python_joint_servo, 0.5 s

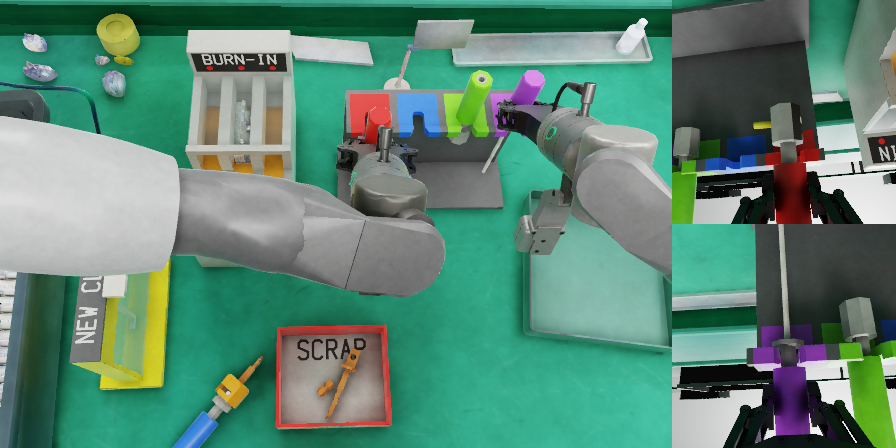R joints 37 45 -44 -104 -88 -38 56, 556 -231 229, 73 -1 -69, 2 100 0, 26. L joints -99 8 119 -97 37 13 -63, 503 -45 229, 69 -6 -72, 9 100 0, 26. Camera 155 24 838, 38 -3 -93, -2 -100 2
right.servo_j([0.641, 0.789, -0.761, -1.819, -1.537, -0.671, 0.983])
right.gripper.move(0.026)
left.servo_j([-1.727, 0.145, 2.076, -1.691, 0.644, 0.232, -1.105])
left.gripper.move(0.026)

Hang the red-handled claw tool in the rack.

right.gripper.move(0.042)
left.servo_j([-1.714, 0.142, 2.086, -1.605, 0.657, 0.180, -1.045])
left.gripper.move(0.000)
